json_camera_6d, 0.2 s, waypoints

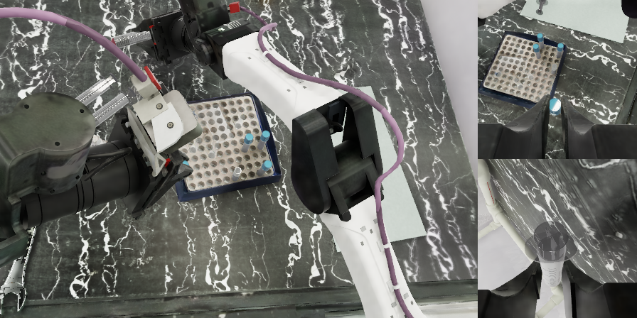R -178 -231 794, -59 -30 75, 18 86 48, 21. L -67 6 514, 73 -24 64, 51 81 -28, 14. Camera 703, 14 -40 -90
{"right": {"position": [-0.178, -0.231, 0.794], "rotation": [0.787, -0.422, 0.450, 0.183, 0.856, 0.483], "gripper": 0.021}, "left": {"position": [-0.067, 0.006, 0.514], "rotation": [0.457, -0.528, -0.715, 0.510, 0.815, -0.276], "gripper": 0.014}}

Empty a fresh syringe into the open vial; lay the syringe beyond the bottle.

{"right": {"position": [-0.178, -0.232, 0.792], "rotation": [0.787, -0.423, 0.448, 0.182, 0.854, 0.487], "gripper": 0.000}, "left": {"position": [-0.067, 0.006, 0.514], "rotation": [0.457, -0.528, -0.715, 0.510, 0.815, -0.276], "gripper": 0.000}}
